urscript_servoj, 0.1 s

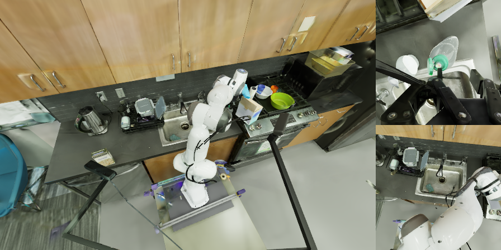R joints -38 8 -16 -104 5 117 -122, 378 -498 377, 9 -4 -100, -91 41 -10, 50. Camera -347 190 1269, 59 -25 -77, -39 -92 0
servoj([-0.6715, 0.1323, -0.2780, -1.8206, 0.0890, 2.0431, -2.1352])
rq_move(113)

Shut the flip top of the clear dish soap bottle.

servoj([-0.6738, 0.1402, -0.2788, -1.8080, 0.0981, 2.0359, -2.1335])
rq_move(114)
